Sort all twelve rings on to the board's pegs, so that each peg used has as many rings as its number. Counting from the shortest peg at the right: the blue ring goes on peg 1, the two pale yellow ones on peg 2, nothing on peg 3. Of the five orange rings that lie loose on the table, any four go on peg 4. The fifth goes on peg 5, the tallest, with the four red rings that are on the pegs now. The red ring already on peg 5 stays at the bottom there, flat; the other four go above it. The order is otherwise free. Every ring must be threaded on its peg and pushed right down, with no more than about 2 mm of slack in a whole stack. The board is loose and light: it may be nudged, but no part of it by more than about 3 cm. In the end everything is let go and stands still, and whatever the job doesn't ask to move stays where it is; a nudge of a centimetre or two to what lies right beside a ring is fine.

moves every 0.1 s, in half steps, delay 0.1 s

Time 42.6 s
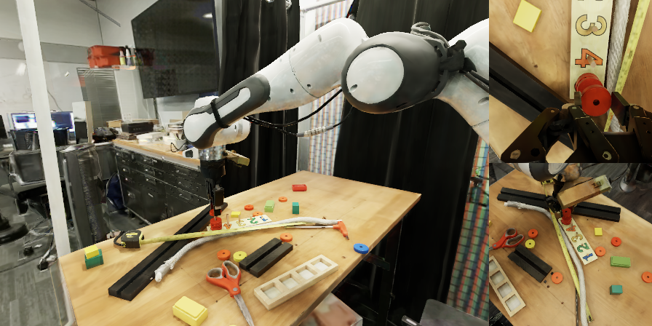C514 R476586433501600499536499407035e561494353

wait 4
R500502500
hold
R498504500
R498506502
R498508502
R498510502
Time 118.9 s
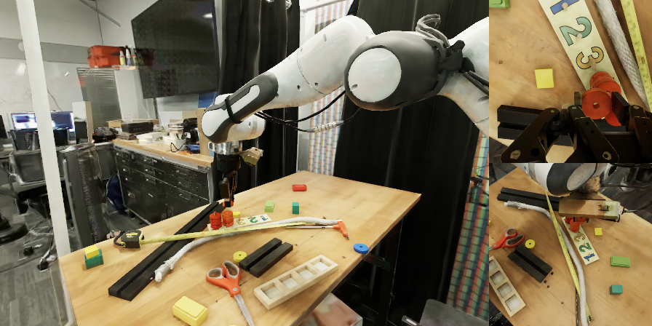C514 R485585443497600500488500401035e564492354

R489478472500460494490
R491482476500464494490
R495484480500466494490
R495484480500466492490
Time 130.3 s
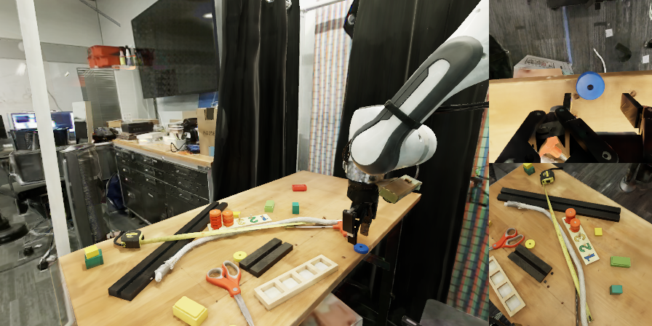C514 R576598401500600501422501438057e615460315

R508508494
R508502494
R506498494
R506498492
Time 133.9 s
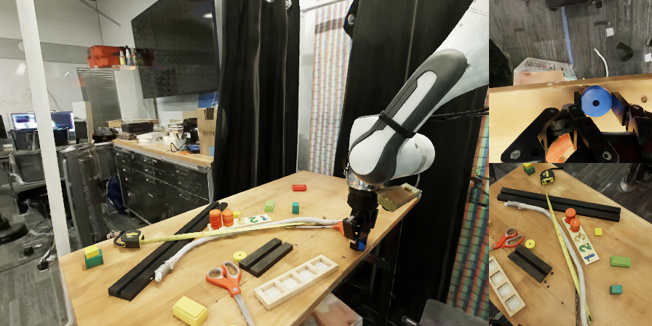C514 R576599403499600500420500440035e614461317

R496404500498478498490
R476416513500468498490
R455432527500462498490
R457456523500468496490
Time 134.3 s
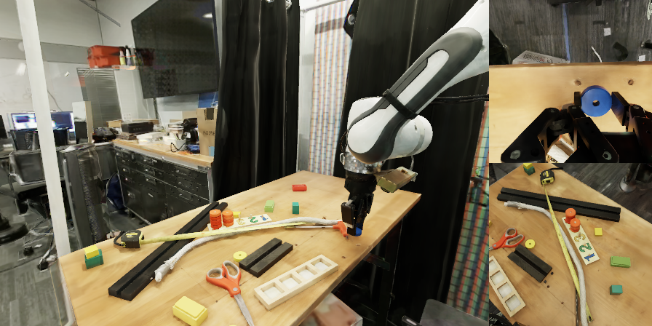C514 R573589406498600501428499431035e616460315

R449474530498466496490
R441488538496464494490
R441494542494466494490
R434498550494464494490
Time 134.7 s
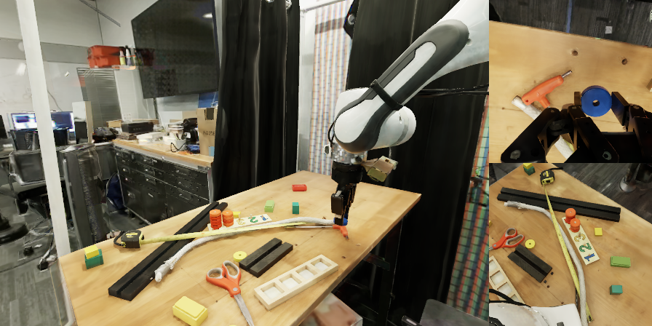C514 R563586411498600502442501418035e612461319

R428500554494462494490
R432500550494464496490
R428500552494464496490
R426498554496462496490
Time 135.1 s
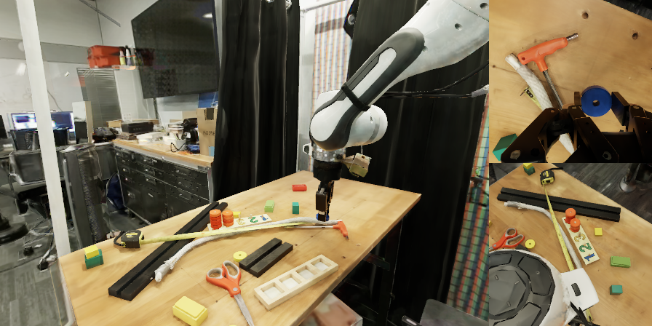C514 R554586418498600502456501410035e604462325

R432498550496464496490
R428498552494462496490
R426498554494462496490
R430496550494464496490
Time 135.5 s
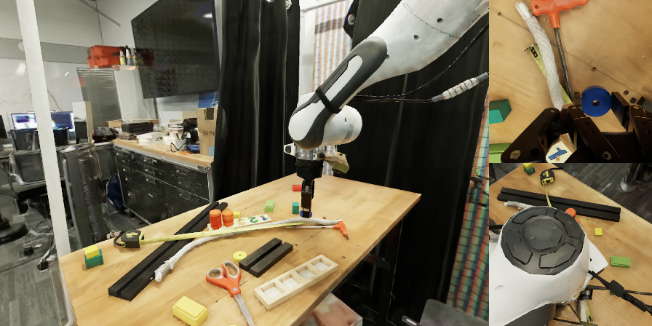C514 R543586426499600502474501404035e595465332

R428496552496464496490
R424496554496462496490
R430496550494464498490
R426498552494464498490
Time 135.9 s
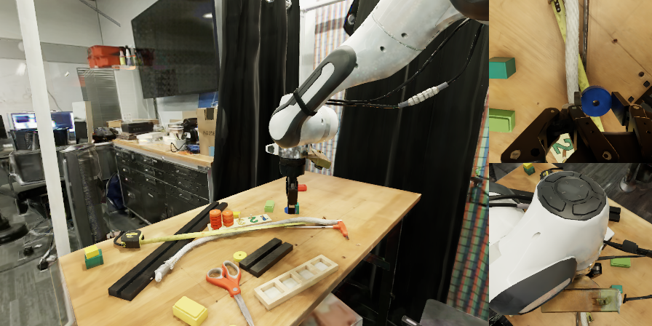C514 R533587433499600502492502400035e587469338

R424500556494462498490
R430500554494466498490
R438506550494468498490
R449510544494472500490
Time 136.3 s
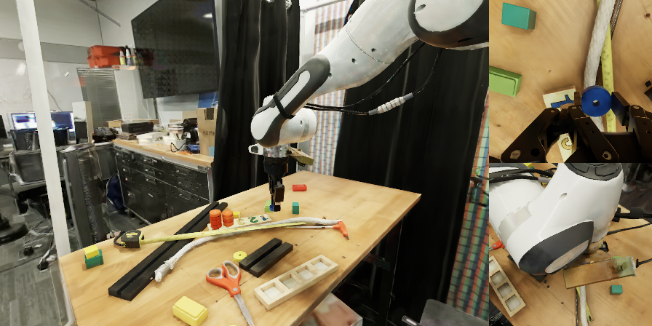C514 R522587440500600502510502401035e580475344

R459512539494476500490
R467508531494482500490
R477508523494486500490
R483508515494488500490
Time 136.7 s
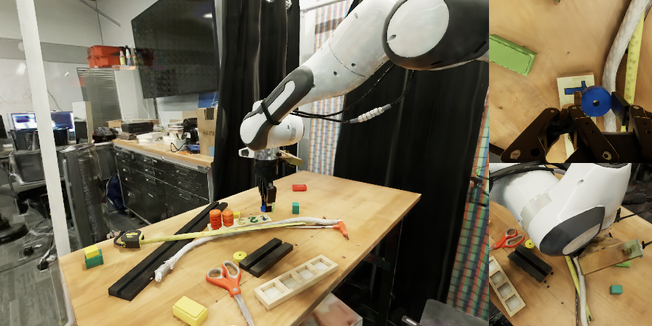C514 R516591445501600502521502402035e576480349

R488508510494488500490
R490508508494490502490
R492506508494492502490
R492506508494492502490
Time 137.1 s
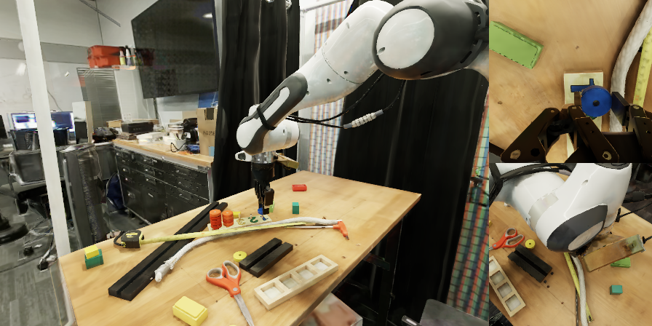C514 R515593446501600502526502403035e574482351

R492504508494492502490
R494500504496494502490
R496494502
R498490502
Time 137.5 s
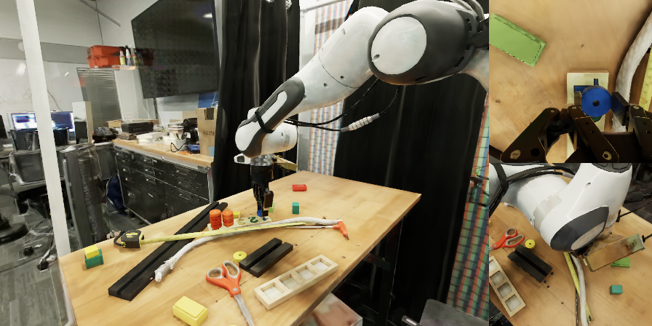C514 R514595447501600502529501404035e573484352

R498488502
R498488502
R500490500
R502494498
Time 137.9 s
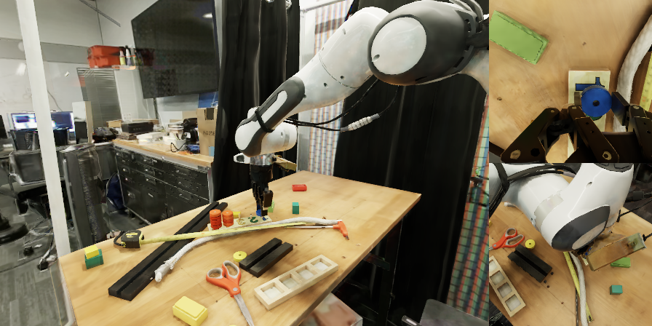C514 R514594447500600501530501404035e573484353

R502496498
hold
hold
hold
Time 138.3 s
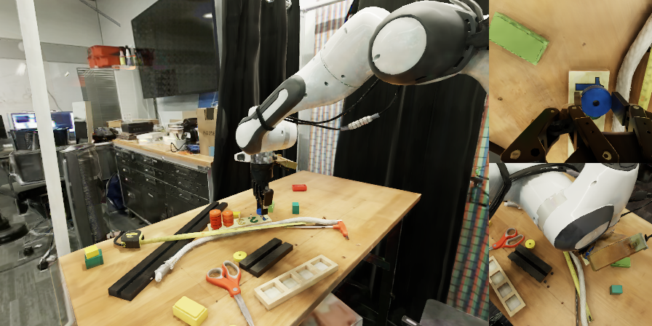C514 R514594447500600500530500404035e574484353

R502504500
R504506504
R506510506
R506512506
R506512506
R504512506
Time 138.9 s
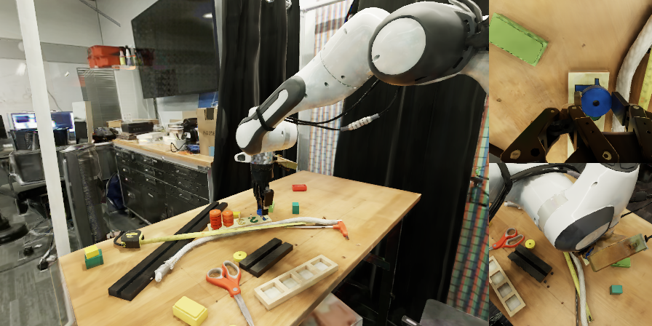C514 R514595447500600500530499404035e574484354

R502510506
R500508508
R500506508
R500504508
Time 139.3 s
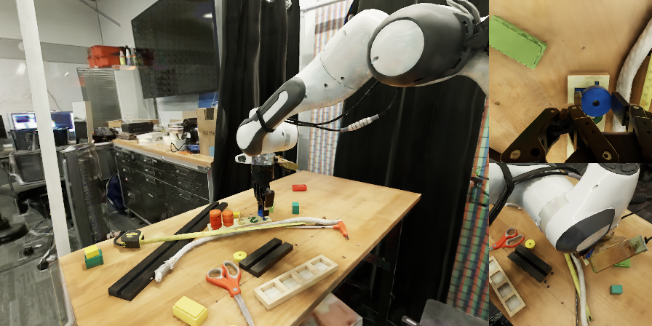C514 R515596447501600499530499405035e574485354

R498504506
R498504506
R498504506
R498504506
R498502506
R498502506
R498500504
hold
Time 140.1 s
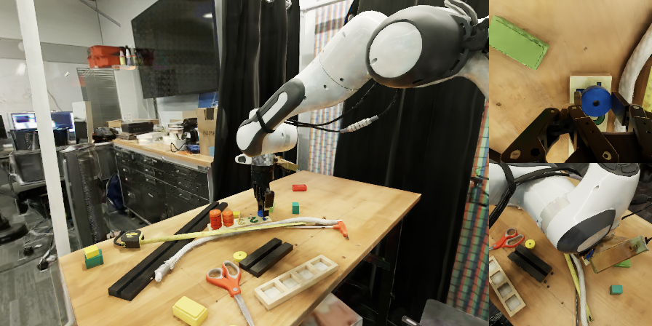C514 R515596448500600500530500404035e574485354

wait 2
R502502500
R502504500
R502506500
R502506500
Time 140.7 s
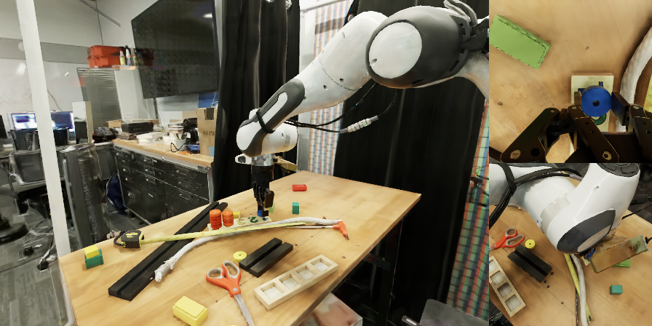C514 R514596448500600500530500404035e574485354

R500506502
R500506502
R500506502
R500508502
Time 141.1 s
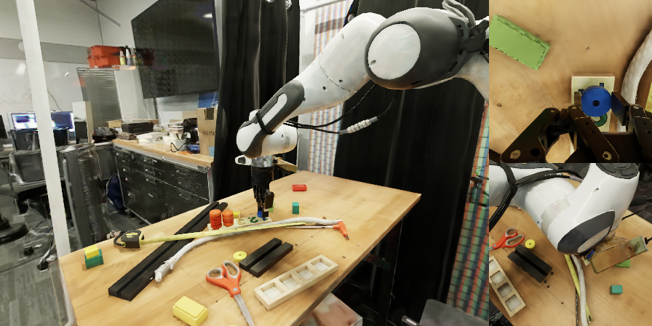C514 R514597448500600500530500404035e573485355

R500512502
R500516502
R500518500
R502514500
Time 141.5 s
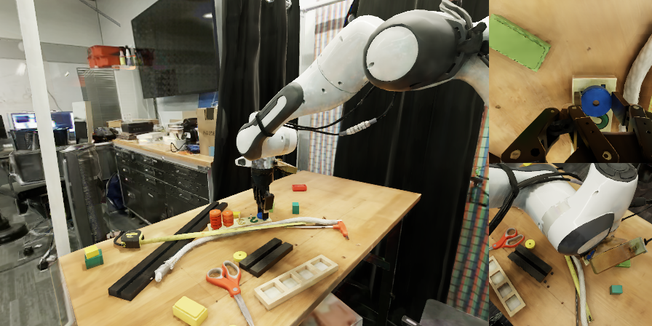C514 R514599449500600500530500404035e573486355

R502508500
R502506500
R502506500
R502506500
R502506500
R502506500
R502506500
R502504500498500500516
R502502500498500500516
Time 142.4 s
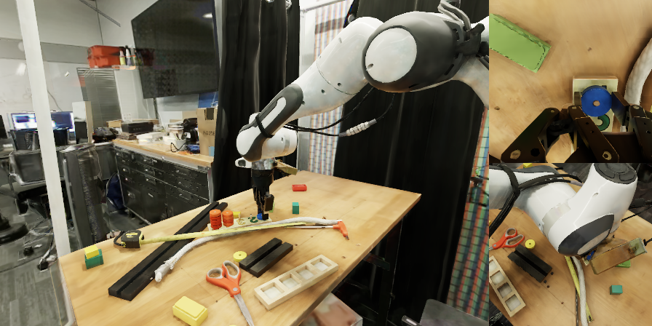C514 R514599449500600500530500404035e573486355

R502500500500500500516
R500496500500500500508
R496474498
R496458496
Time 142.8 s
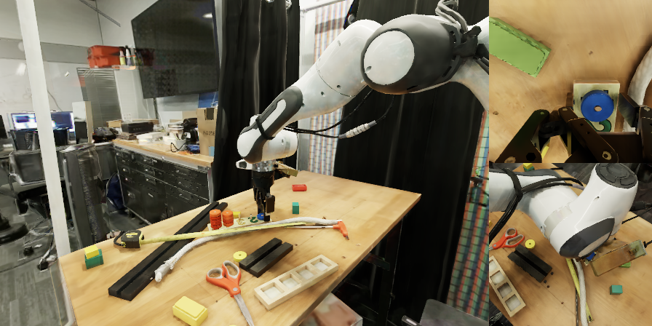C514 R515601449500600500530500404051e573487356

R494434486500500500505
R495412472498502500506
R492412440
R489418412
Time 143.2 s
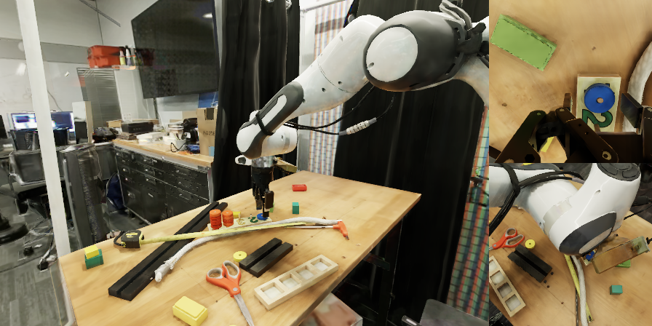C514 R513593448498600501530502405057e574484353

R489434398496504496500
R494454382496506494500
R500468376496506494500
R502476374498508494500
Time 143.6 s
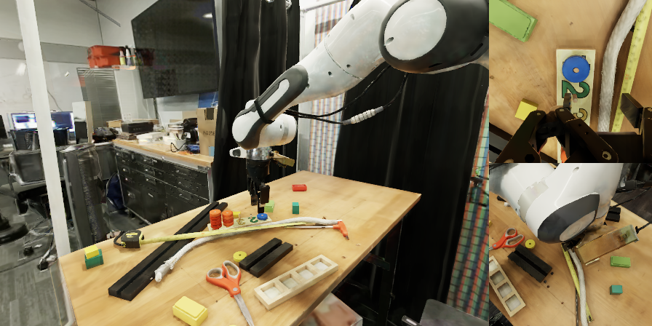C514 R509589437498600499530500405057e575479348

R509478402500506494500
R507478406502506496500
R505478404504506496500
R503478394504508496500
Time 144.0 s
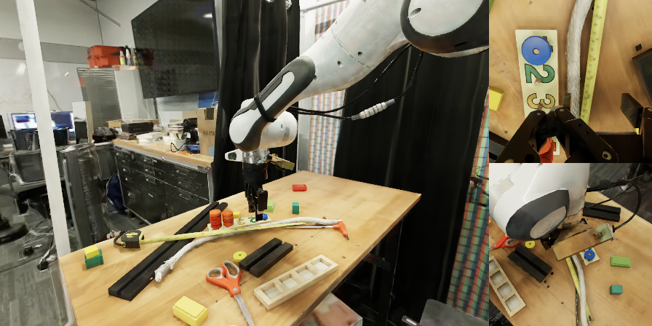C514 R507589425499600498529498404057e577475342

R505478412504506496500
R503476408504506496500
R503476406504506496500
R503478396504506496500
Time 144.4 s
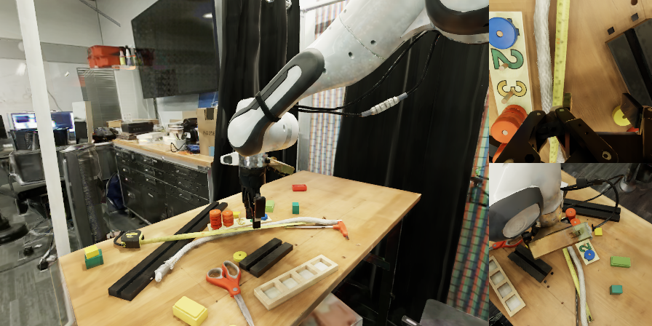C514 R504589413499600498528498404057e580472336

R505480414504506498500
R505480410504506498500
R505480408504506498500
R503480398504506496500
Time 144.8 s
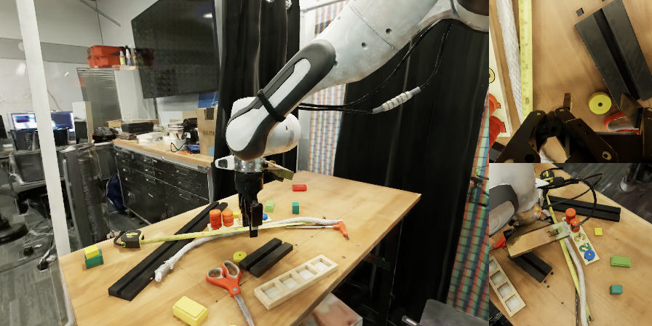C514 R502589401499600497527498404057e582469332

R507480418506506496500
R505478414506506496500
R505480412506506498500
R503480402504506498500
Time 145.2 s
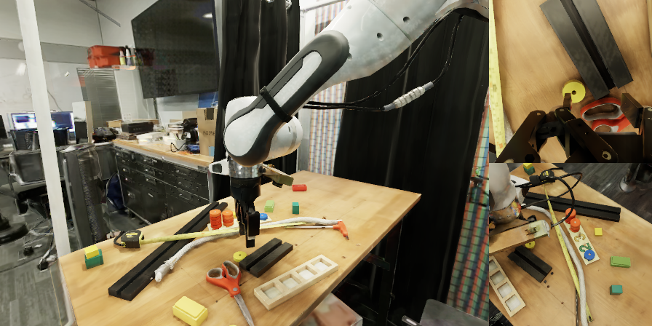C514 R499588390499600498526498404057e584467328

R507482420504506498500
R507480418506506498500
R507482414506506498500
R505482404506506498500
